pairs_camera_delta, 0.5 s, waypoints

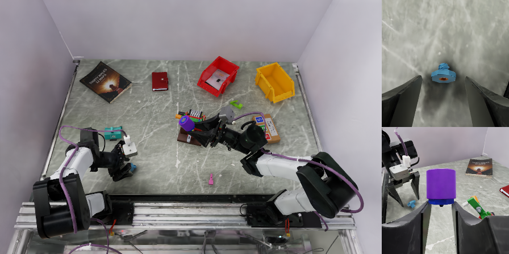R 8 5 855, -92 -39 -1, 34 -79 51, 32. L -238 152 979, 68 15 72, 34 80 -49, 64. Camera 953, 3 -52 -85

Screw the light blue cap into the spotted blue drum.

R: grip=-32 | L: position x=+0 y=+2 z=+2 rotation rx=+0.3 ry=-0.2 rz=+0.2 grip=-39
